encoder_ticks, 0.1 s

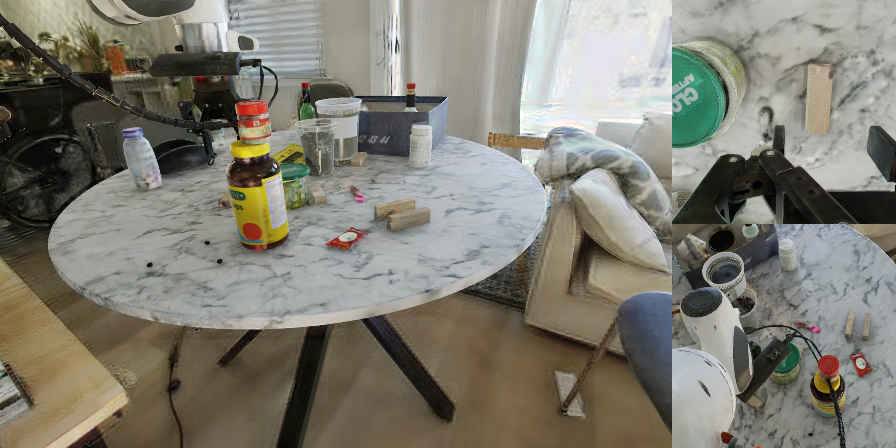R joints -16 9 10 -137 0 147 -40, 500 -50 105, 0 2 -100, -54 84 2, 64. Camera 92 -649 280, 69 57 -45, 61 -79 -6
1868,2151,2157,488,2052,3722,1590,64

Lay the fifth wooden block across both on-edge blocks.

1887,2205,2148,481,2008,3784,1643,64
